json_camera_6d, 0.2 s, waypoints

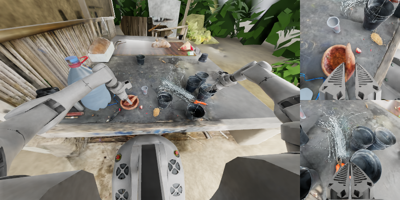R 533 -94 803, -14 23 96, 79 -55 25, 1. L -183 15 758, 21 48 85, 62 61 -50, 40. Base. Head -5 50. Camera 699, 3 -65 -76
{"right": {"position": [0.533, -0.094, 0.803], "rotation": [-0.590, -0.801, 0.105, 0.795, -0.552, 0.253], "gripper": 0.001}, "left": {"position": [-0.183, 0.015, 0.758], "rotation": [0.756, -0.633, 0.168, 0.619, 0.608, -0.498], "gripper": 0.040}, "base": [0.000, 0.000, 0.000], "head": [-0.080, 0.868]}

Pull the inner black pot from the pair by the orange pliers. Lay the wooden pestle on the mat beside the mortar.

{"right": {"position": [0.533, -0.102, 0.794], "rotation": [-0.589, -0.800, 0.114, 0.796, -0.550, 0.253], "gripper": 0.000}, "left": {"position": [-0.189, 0.050, 0.739], "rotation": [0.773, -0.611, 0.170, 0.600, 0.618, -0.507], "gripper": 0.038}, "base": [0.000, 0.000, 0.000], "head": [-0.080, 0.865]}
